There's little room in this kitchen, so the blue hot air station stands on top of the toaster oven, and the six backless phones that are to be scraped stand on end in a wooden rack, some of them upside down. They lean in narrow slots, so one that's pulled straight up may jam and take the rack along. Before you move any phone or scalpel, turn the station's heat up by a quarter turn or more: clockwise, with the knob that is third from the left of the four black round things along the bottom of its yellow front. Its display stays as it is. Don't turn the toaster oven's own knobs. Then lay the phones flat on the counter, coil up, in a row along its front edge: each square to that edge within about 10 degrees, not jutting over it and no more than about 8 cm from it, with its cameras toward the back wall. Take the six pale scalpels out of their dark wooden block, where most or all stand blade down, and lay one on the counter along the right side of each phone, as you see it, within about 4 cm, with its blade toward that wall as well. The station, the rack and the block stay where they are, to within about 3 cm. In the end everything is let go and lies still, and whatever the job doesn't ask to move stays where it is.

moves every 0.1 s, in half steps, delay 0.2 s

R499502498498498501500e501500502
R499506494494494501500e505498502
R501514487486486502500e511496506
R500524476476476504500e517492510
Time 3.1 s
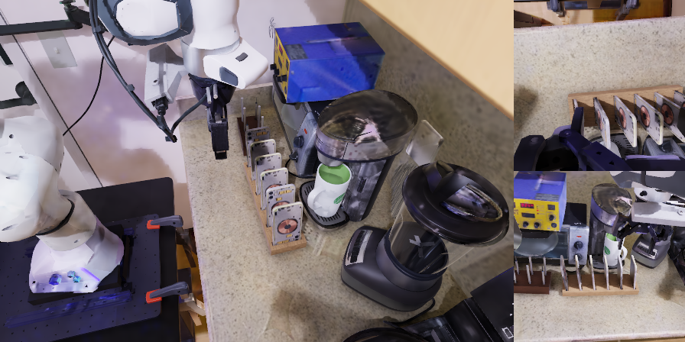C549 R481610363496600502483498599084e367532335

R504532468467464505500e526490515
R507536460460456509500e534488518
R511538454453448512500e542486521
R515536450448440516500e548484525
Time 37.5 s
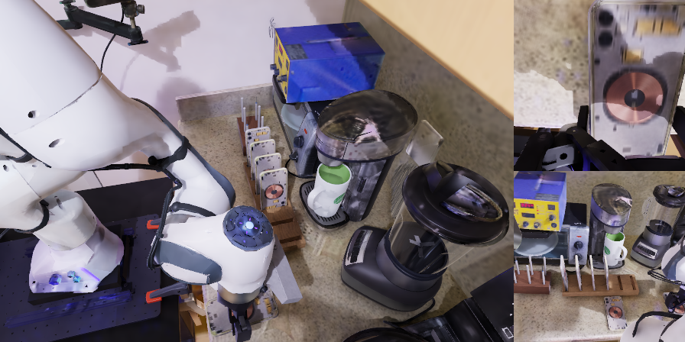C549 R487683303488599499528502404076e420531328

R533532497e545522483
R533518497
R532508497
R531506495
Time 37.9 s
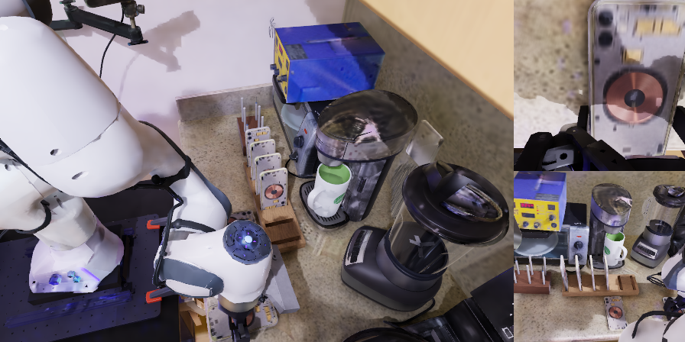C549 R487689302489599499525502403076e425534323

R528504494
R524506494
R515506495
R507506497
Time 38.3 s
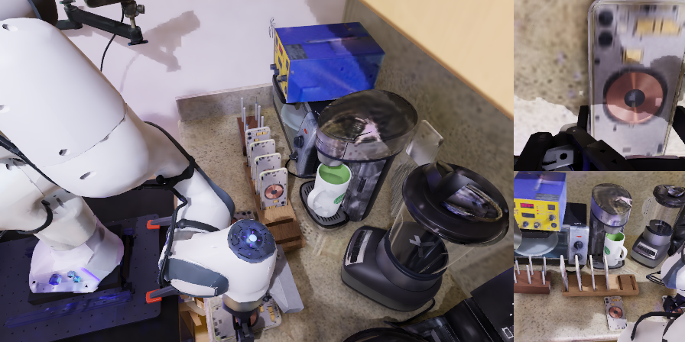C549 R490690302489599498525501403076e426534323

hold
hold
hold
R498496501
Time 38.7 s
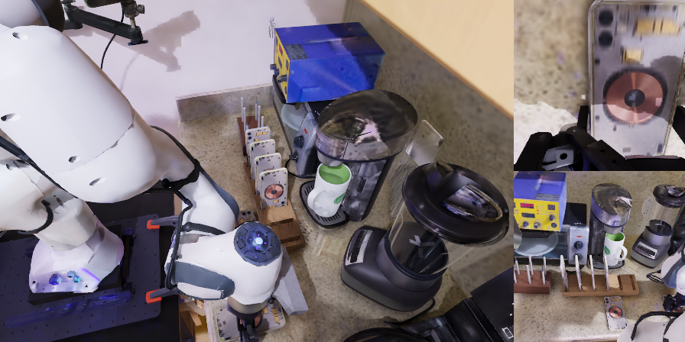C549 R492691302489599498524501403076e428535322

R498496501
R498496501
R498496501
R498496501
R498496501
R498496501
R498496501500500500514
R498494501500500500508
R498494501500500500508
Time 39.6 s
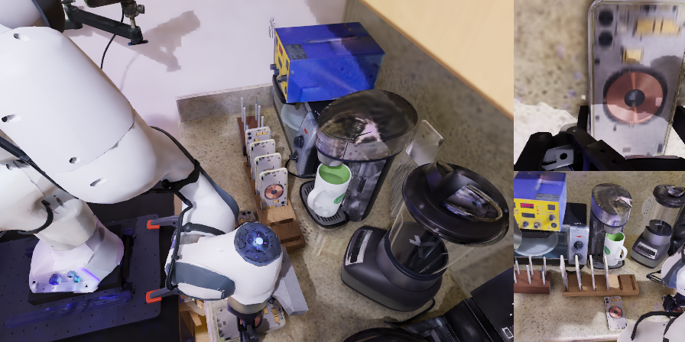C549 R492691302489599498525501403076e428535322

R496494502
R497492503
R496490506500500504500
R499482507499500509500e500494524
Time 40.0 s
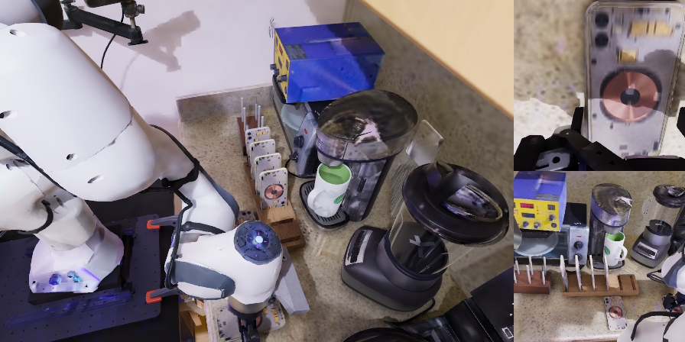C549 R492690301490599498525500403084e428535323

R502472510499500513500e498494527
R513460510497500519500
R520452511498500520500
R514438512512484517500
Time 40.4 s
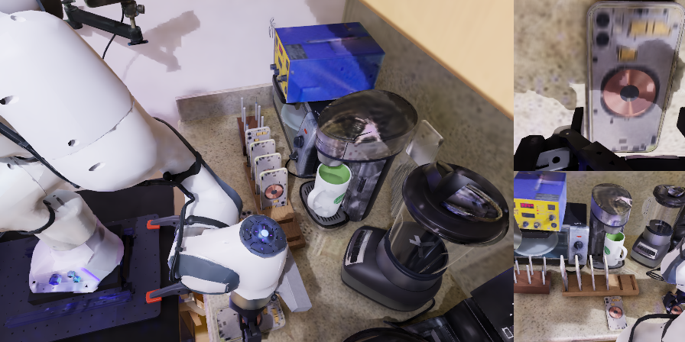C549 R492688301488599496525499403084e427534325

R505426517525470513500
R492408551543450508500
R482394584552436504500
R481394617556430498500
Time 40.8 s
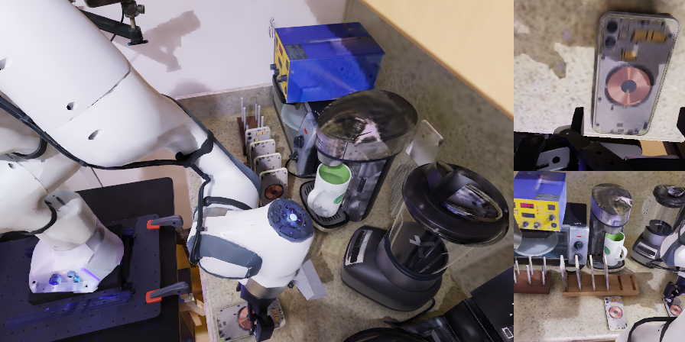C549 R495678304479598498533505406084e424532329

R484398640553430492500
R494412653554432488500
R500426661553434486500
R516442663555434481500
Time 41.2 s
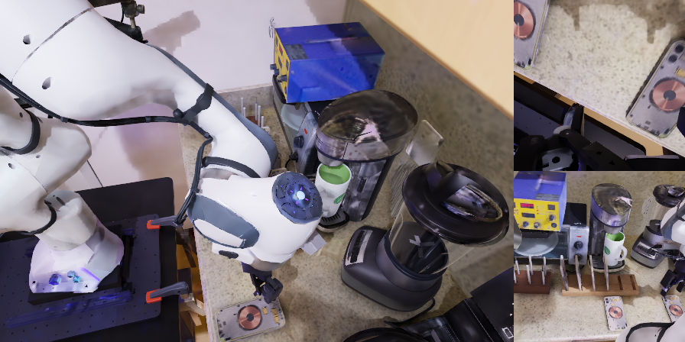C549 R494664318478596514558525422084e415529335

R531450663556434478500
R554462655560432472500
R574470647562430467500
R590488627564430462500
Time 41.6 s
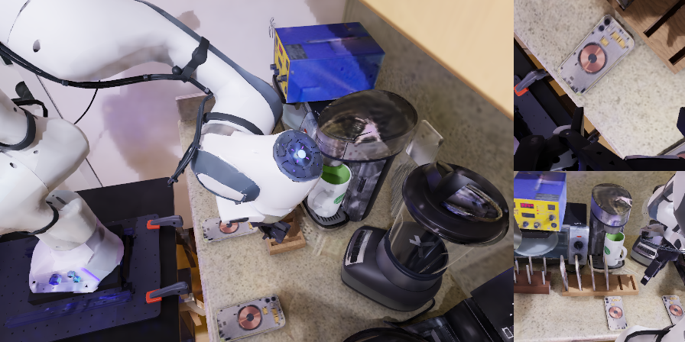C549 R497652346479592532584534458084e410527341

R600502610565432459500
R588518582564436457500
R576526561562438456500
R550538550547456467500
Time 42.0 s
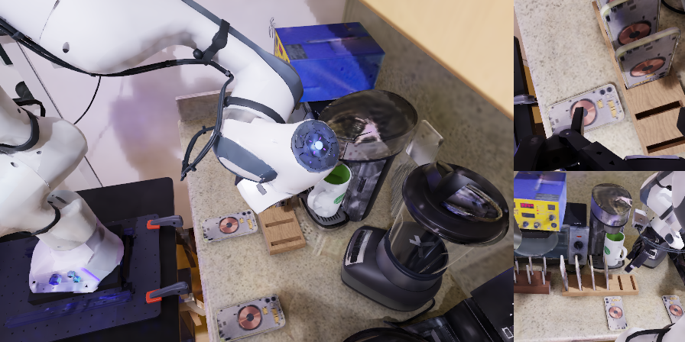C549 R507648365483585550598520498084e415529340

R531542546534472479500
R519532533522486490500
R517520523515494494500
R518510512510498493500
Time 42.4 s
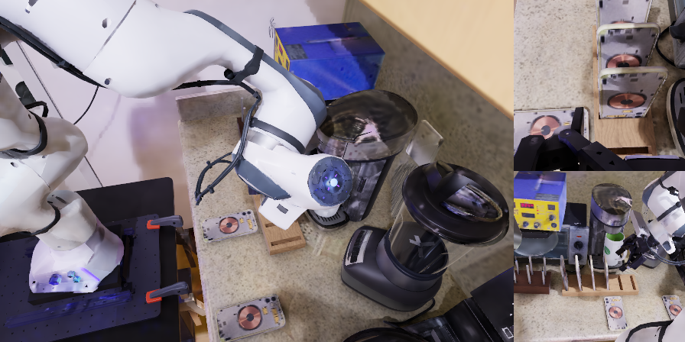C549 R513652371483577562598504521084e425532336

R520506507508500494500
R519506505507500495500
R519506505507500497500
R514508503506500498500
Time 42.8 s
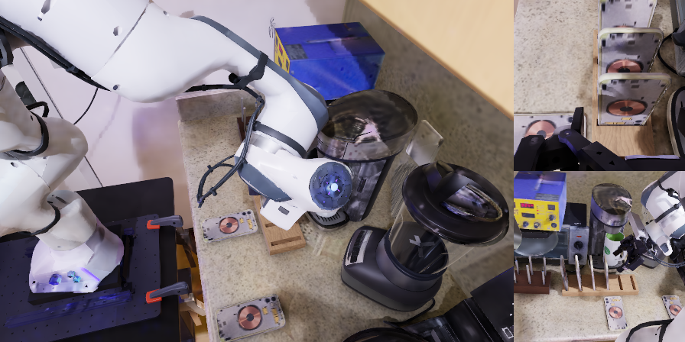C549 R513653374482575564597502525084e427533336

R512508502
R506506499
R503504501
hold
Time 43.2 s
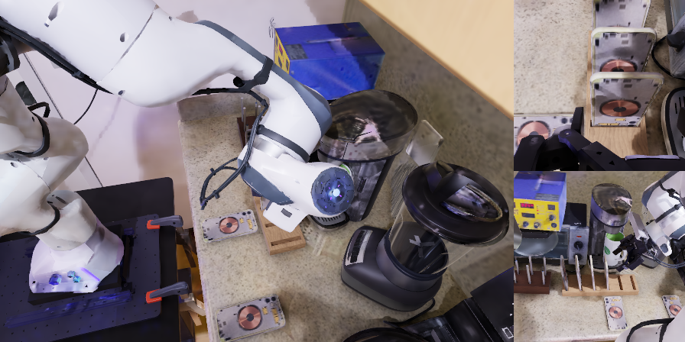C549 R514654374483574565597500525084e428533335

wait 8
R492506508
R487516516
R483524527
R481530532500502500500
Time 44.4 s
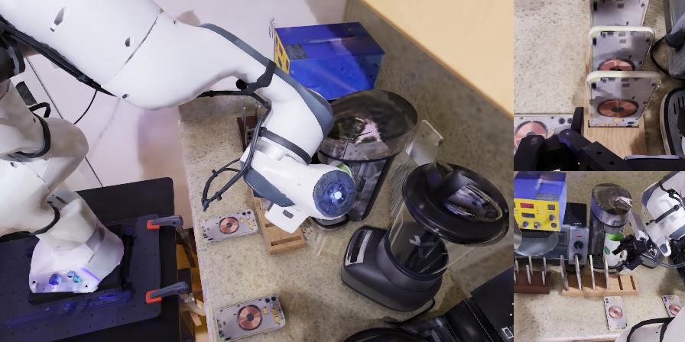C549 R515655374483573566597500525084e429534334

R483532531
R484532529
R488530523
R492528521
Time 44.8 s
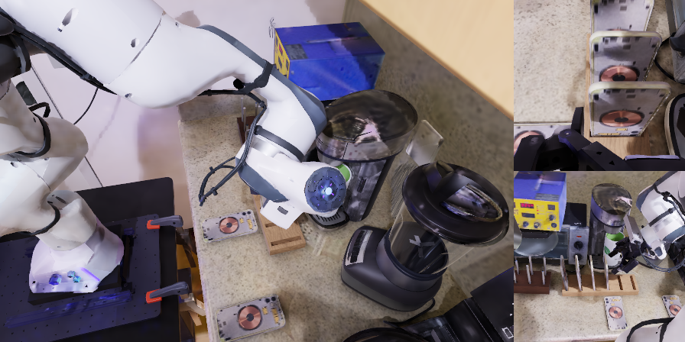C549 R513658378484574566597500524084e430534335

R496522515
R497520512
R498516510
R497512508
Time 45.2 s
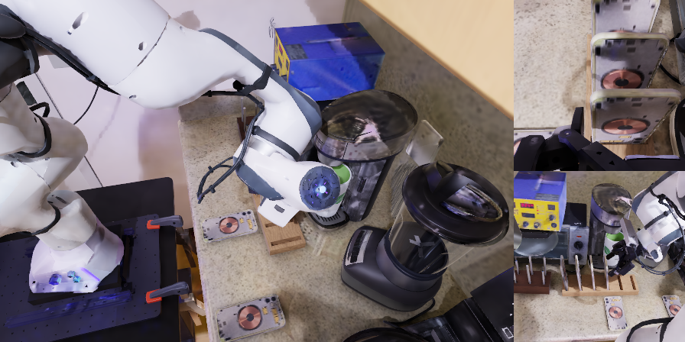C549 R512660381484574566597500523084e430534335

R497510508
R498510505
R498510505
R498510505
R498510505
R497506503
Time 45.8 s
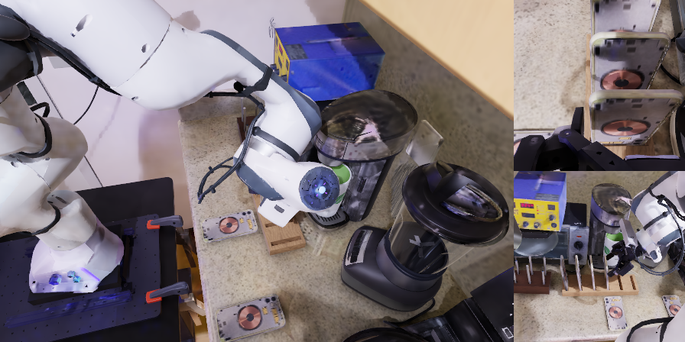C549 R512661381484574566597500523084e431534335

hold
hold
hold
hold
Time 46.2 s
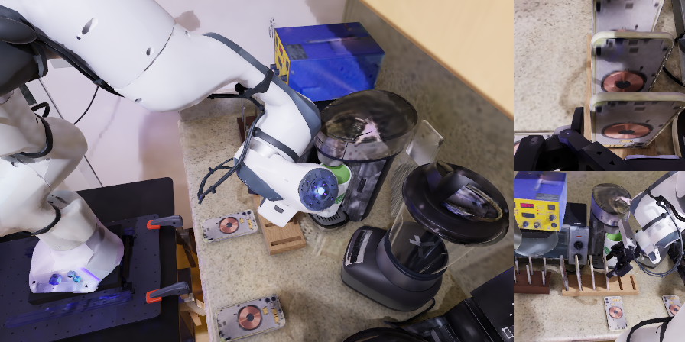C549 R512662382484573566597500524084e432535335

R501498497500502500460
R503498497501502502460
R502498495503500501460
R501498493505500502460
R501496491508500503460
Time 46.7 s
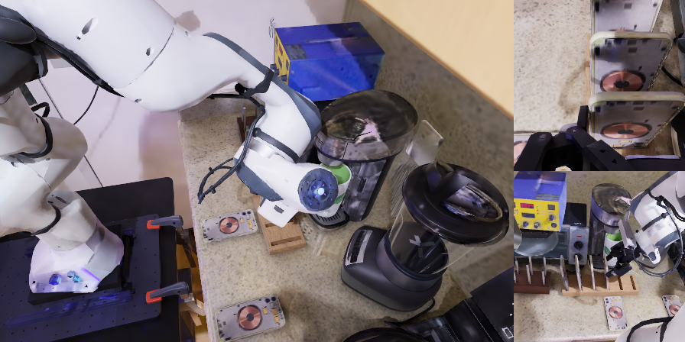C549 R512662382484573566597500523076e432535335

R502494490510500502460
R502488488512500503490
R502482488513500505490
R502470488513498505490
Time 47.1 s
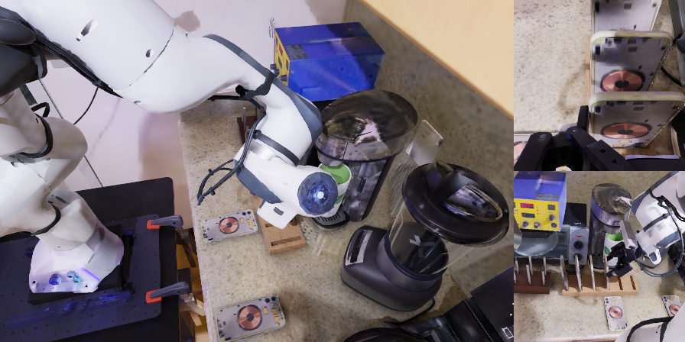C549 R512662382485572568597499523076e432535335

R501458491511498506490
R502442495511498504490
R503430497508498503490
R475422487498486490490
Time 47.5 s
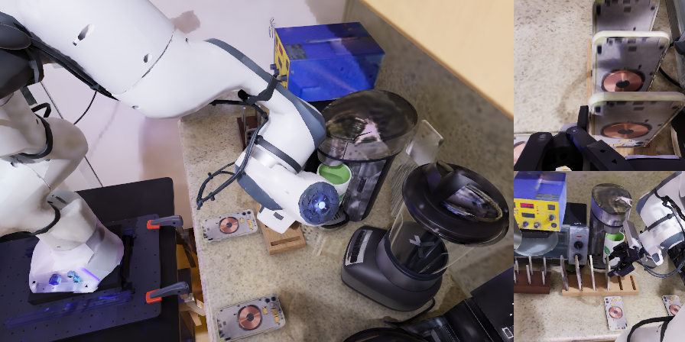C549 R512660380484569570597499523076e432535334

R445418478488472477490
R409432461476452460490
R379450446468438451490
R366472432464428446490
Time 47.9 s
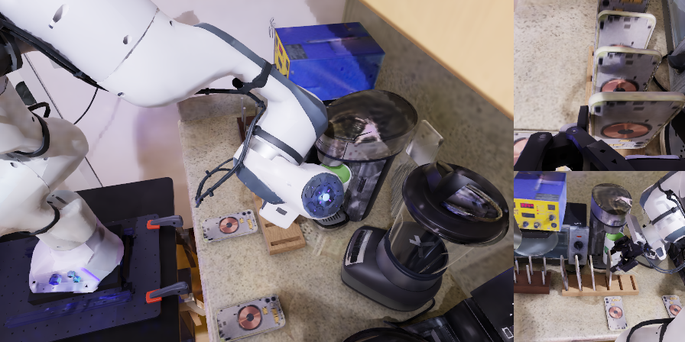C549 R512654380484569570596494527076e428533335

R366490421461422445490
R382510407458420444490
R397524398458418444490
R419534389458416448490
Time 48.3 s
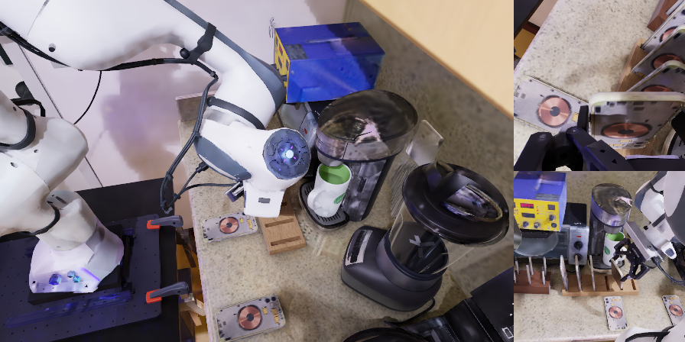C549 R497649372483582555577476559076e409527344

R437540384459414450490
R460546382458412453490
R478550383457410455490
R498560385457412460490
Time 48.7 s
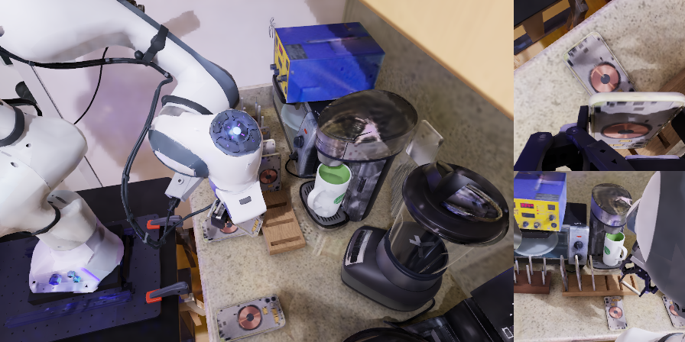C549 R484656356491595529532475592076e392527350

R514566387456414464490
R519574413468440477490
R520582439482464488490
R511576465492482497490
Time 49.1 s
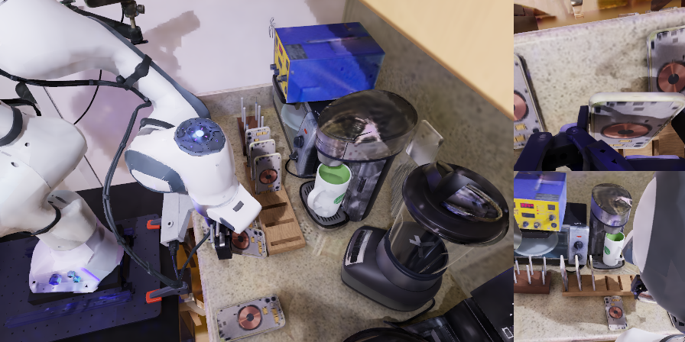C549 R483665339505600506487495599076e391527350

R505566476498490501490
R499556483500494500490
R495548485
R494548487
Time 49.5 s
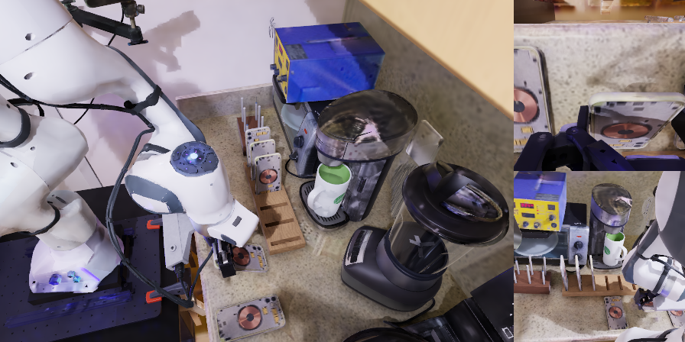C549 R483675334507600502477500597076e401526346

R495550489
R497552488
R498552490
R503546492
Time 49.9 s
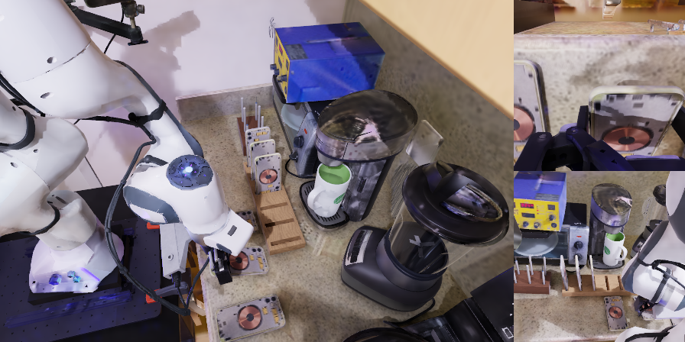C549 R480682333508600502476500597076e409527343

R504540494
R507528497
R508518499
R510510498
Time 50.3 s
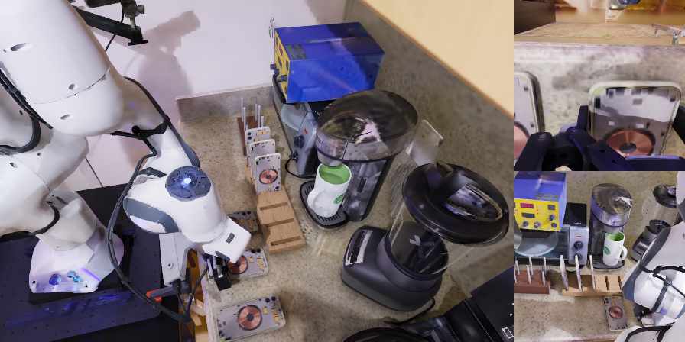C549 R479688332508600501474501597076e416529339

R510506498
R510504498
R510504498
R510502498
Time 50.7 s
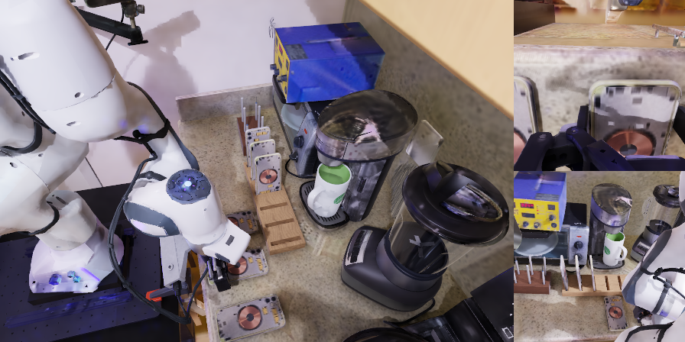C549 R479689332508600501474501597076e418529337

R508500499
R506500499
R503498501
hold
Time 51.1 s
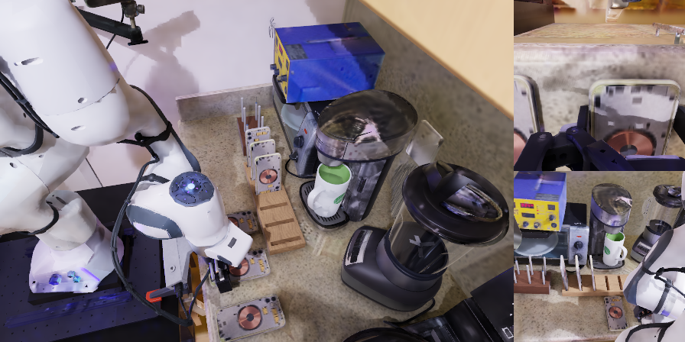C549 R480690332507600502476500597076e420530337

R499496503
R499496503
R499496503
R499496503
R499496503
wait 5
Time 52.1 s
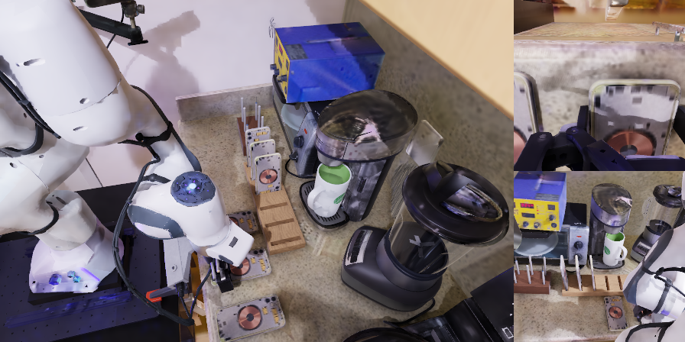C549 R481690332507600502475500597076e420530336

hold
R496498500
R496500500
R496500500
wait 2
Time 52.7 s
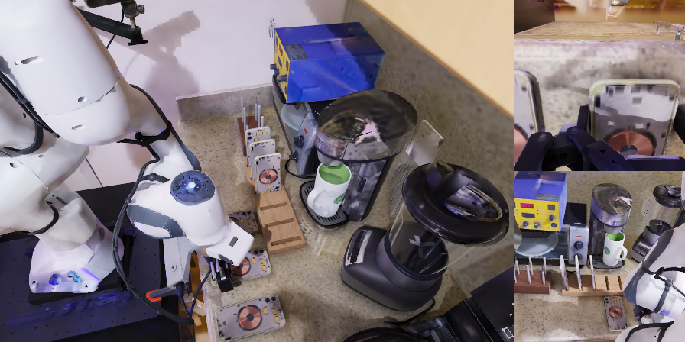C549 R481690332508600502475500597076e419530337

hold
hold
R500500500501500502514
R500500500501500502508
R500498500501500502508
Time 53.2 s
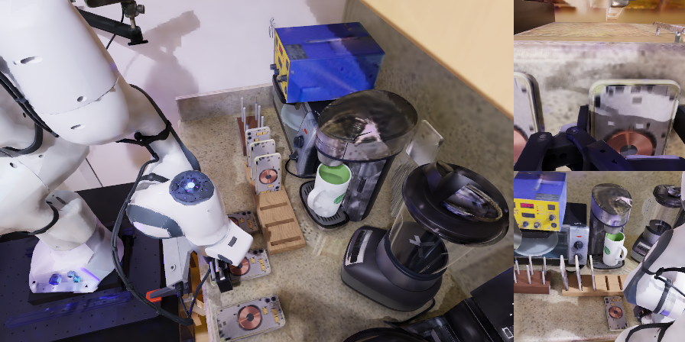C549 R480690332508600502475500597076e419530337

hold
R499494503
R499490503500498504500
R505480502498498510500
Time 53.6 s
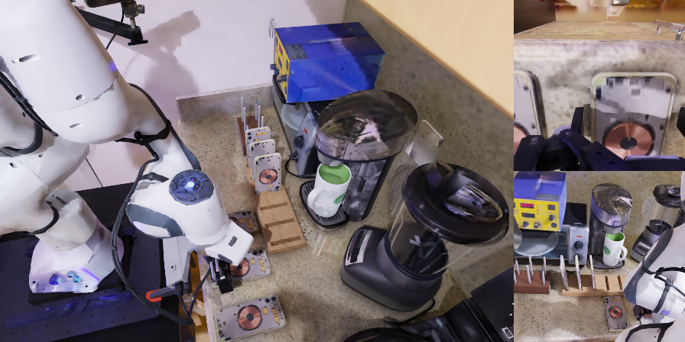C549 R481689332508600501476501597084e418530337

R512472502497498512500
R521460504496500517500
R528452503493500520500
R524438505504516520500
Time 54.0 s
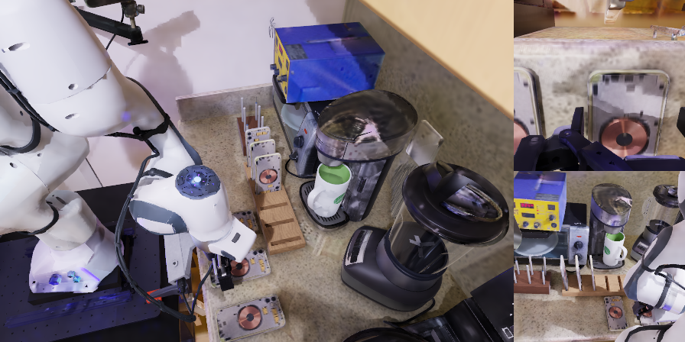C549 R481687332504600501475500597084e415529339

R518428507513534520500
R513416529526554524500
R510406552532566528500
R516406582533572531500
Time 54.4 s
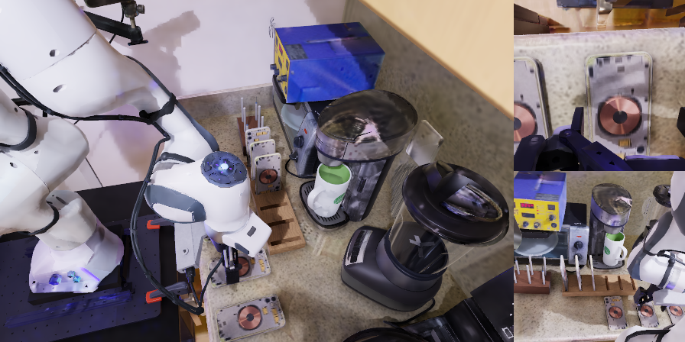C549 R483678334493600505485495599084e409527342

R523410603535576535500
R533422623534576540500
R543434630533578542500
R558452630533576547500
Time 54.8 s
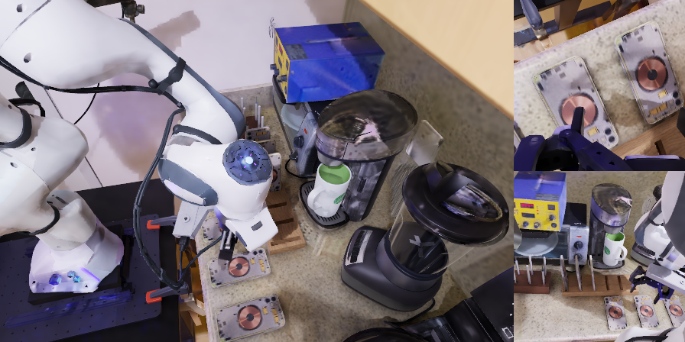C549 R485663347484595526523478595084e403527345

R571466629535574550500
R584486618535572555500
R593500610536570558500
R596514591538566562500
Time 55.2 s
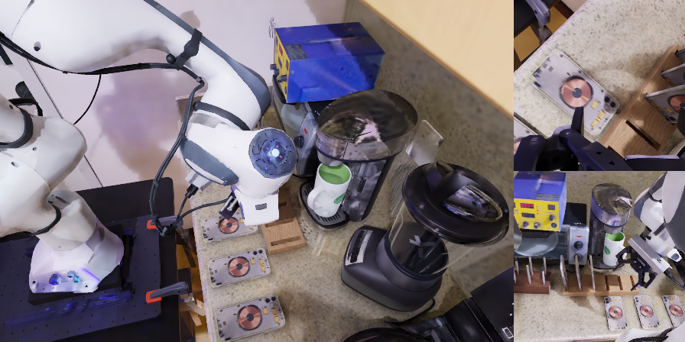C549 R492652368481585549561471574084e407527344

R599524577539562566500
R585532555539556566500
R570538537541552565500
R548550525530538550500
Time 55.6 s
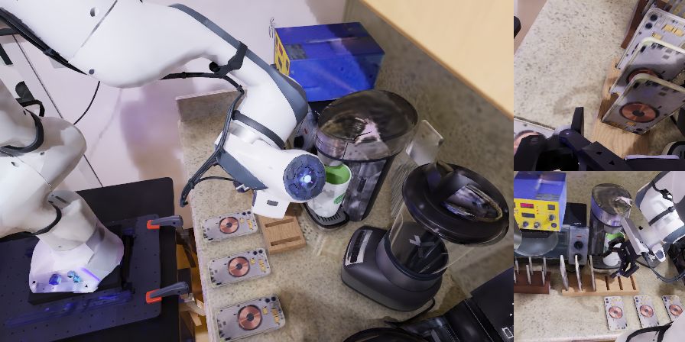C549 R503651384480569570588481544084e421531339

R531558517521524534500
R519548509512512523500
R514532503506508515500
R514518496502506510500
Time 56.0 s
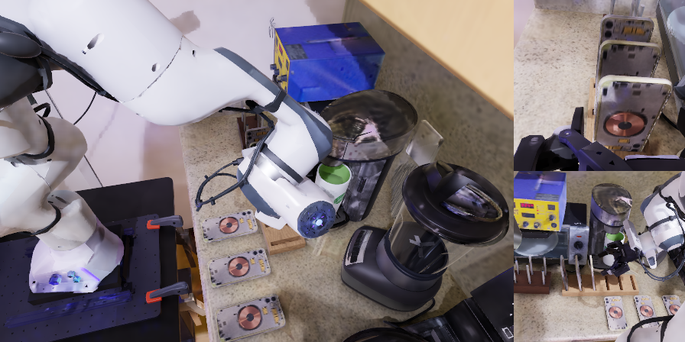C549 R509656389480553582596495526084e435536333

R513512494501504508500
R510512493499504509500
R508512494499504509500
R506514493501502506500
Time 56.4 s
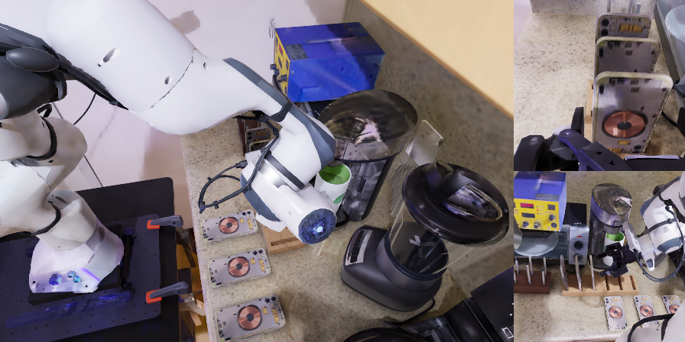C549 R509658390480551584597496525084e437538332

R504514494
R503510492
R501506493
R499502494
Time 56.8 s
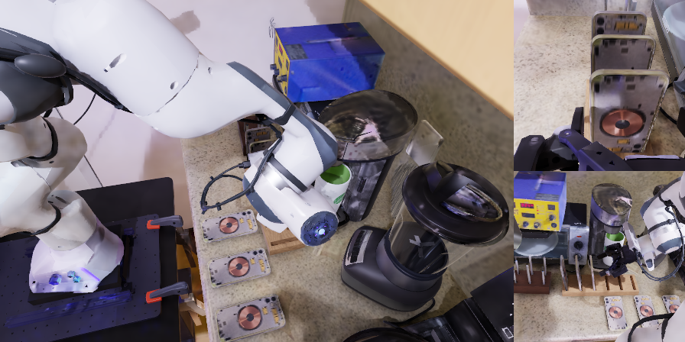C549 R510658390480551584597499524084e439539332

R496498495
R497498497
R497498497
R497498499
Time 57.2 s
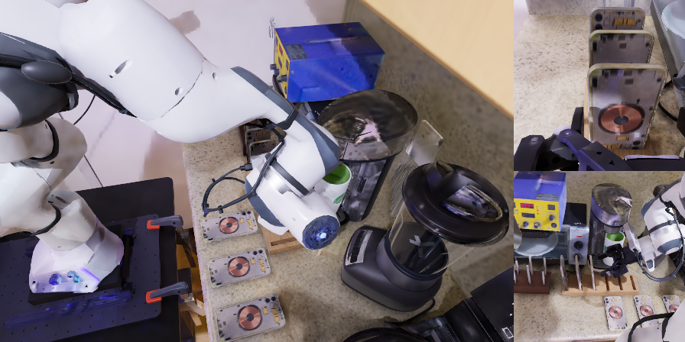C549 R511660389480550584597500523084e440540331

R497498499
R497498499
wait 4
R494508507
R490518513
R488528518
R489538524
R493544529
